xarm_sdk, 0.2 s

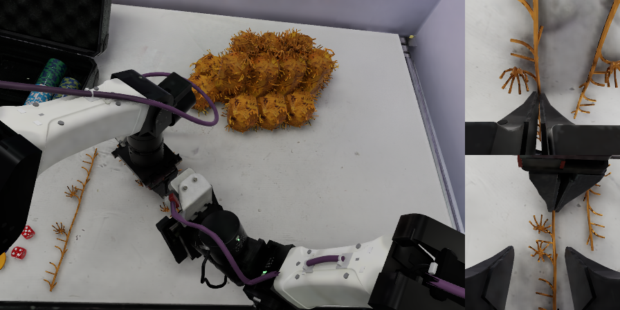R 239 -2 34, 67 58 -46, 67 -75 2, 55. L 302 31 16, -2 1 -100, 66 -75 -2, 3. Camera 3 1 717, 47 -14 -87, -5 -99 13
right.set_servo_cartesian([239.1, -2.3, 34.1, 177.7, -62.3, 43.8])
right.set_gripper_position(513)
left.set_servo_cartesian([301.6, 31.5, 16.2, -178.7, 0.2, 41.2])
left.set_gripper_position(32)

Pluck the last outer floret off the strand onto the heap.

right.set_servo_cartesian([242.0, -0.9, 39.0, 178.2, -63.7, 43.3])
left.set_servo_cartesian([301.7, 31.4, 16.3, -178.8, 0.1, 41.2])
left.set_gripper_position(0)
